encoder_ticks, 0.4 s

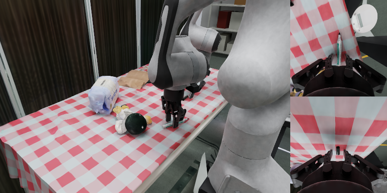R joints 23 15 -13 -152 83 142 -22, 360 -113 27, 0 57 -82, -100 -1 -1, 41. L joints -11 6 -9 -169 11 175 37, 290 125 25, 0 -1 -100, -92 38 0, 41. Camera -57 703 493, 57 -67 -47, -77 -64 0
2315,2219,1900,321,2987,3664,1794,41,1925,2119,1943,122,2168,4043,2471,41

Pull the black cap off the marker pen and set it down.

2301,2038,1866,256,2784,3654,1974,41,1939,1884,1857,100,1929,3832,2633,41
